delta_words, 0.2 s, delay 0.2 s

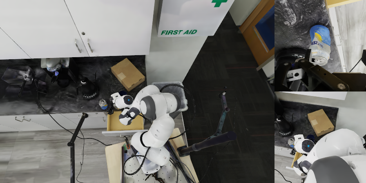R -244 1212 446, -54 83 16, -25 2 -97, 88. Camera 1356, 0 90 44, 100 0 0

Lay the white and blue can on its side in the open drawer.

R left 16 up 18 away 30 tipaway 2 cw 1 tipleft 9
